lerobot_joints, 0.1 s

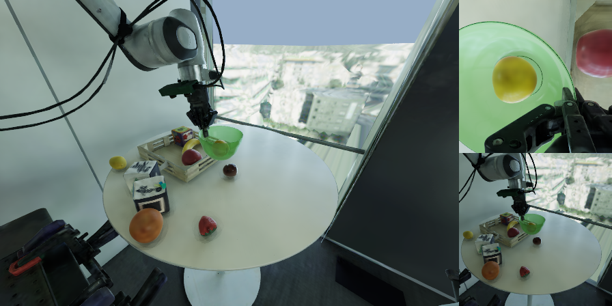R joints 5 24 -2 -108 -13 130 12, 632 8 150, -1 -18 -98, -3 98 -18, 4. Camera 240 -365 377, 72 48 -50, 57 -82 3
{"j1.pos": 5.4, "j2.pos": 24.0, "j3.pos": -1.5, "j4.pos": -107.8, "j5.pos": -13.0, "j6.pos": 130.3, "j7.pos": 11.7, "grip.pos": 5}

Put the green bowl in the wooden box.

{"j1.pos": 7.6, "j2.pos": 28.6, "j3.pos": -1.1, "j4.pos": -100.0, "j5.pos": -13.1, "j6.pos": 127.2, "j7.pos": 14.8, "grip.pos": 0}
